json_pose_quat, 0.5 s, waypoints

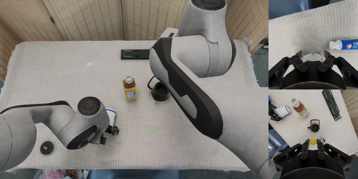R 504 -212 271, 0 0 -100, 81 -59 0, 28. L 350 106 24, -8 3 -100, 28 96 1, 85. Camera 209 -41 855, 39 -1 -92, -6 -100 -2
{"right": {"position": [0.504, -0.212, 0.271], "rotation": [0.001, 0.892, 0.453, -0.002], "gripper": 0.028}, "left": {"position": [0.350, 0.106, 0.024], "rotation": [0.042, -0.143, -0.989, -0.010], "gripper": 0.085}}

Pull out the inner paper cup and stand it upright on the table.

{"right": {"rotation": [0.001, 0.891, 0.454, -0.002], "gripper": 0.000}, "left": {"position": [0.349, 0.104, 0.018], "rotation": [0.047, -0.144, -0.988, -0.009]}}
